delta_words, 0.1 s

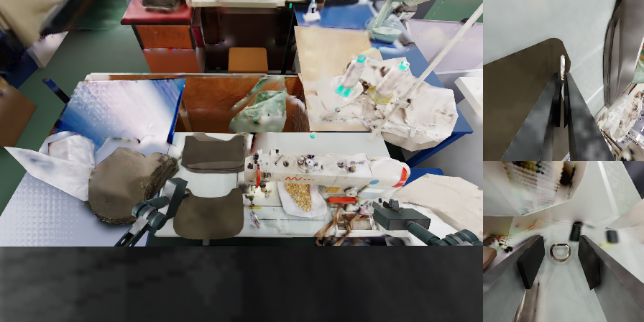R 594 866 265, -1 73 68, 100 0 1, 38. L -236 853 309, 22 85 48, 36 -53 77, 2. Base. Camera 886, 0 88 48, 100 0 0

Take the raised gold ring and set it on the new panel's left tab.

R down 3 away 3 tipaway 0 close 1 L down 6 tipaway 0 open 14 B500500499
